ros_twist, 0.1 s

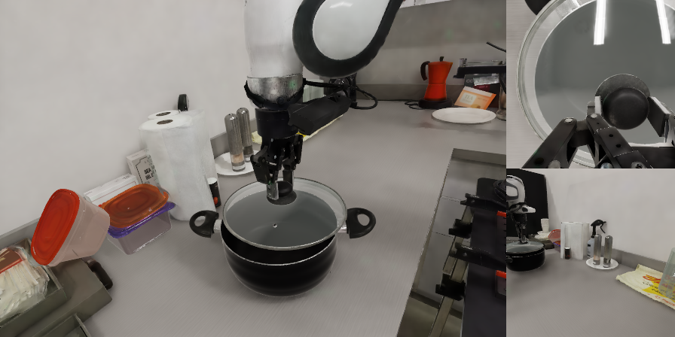R 503 242 178, 0 3 -100, 3 100 3, 45. Camera 251 594 445, 60 -66 -45, -77 -62 -12

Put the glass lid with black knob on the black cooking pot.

twist: {linear: {x: 0.002, y: 0.016, z: -0.010}, angular: {x: -0.02, y: 0.00, z: -0.04}}
gripper: {position: 0.005}
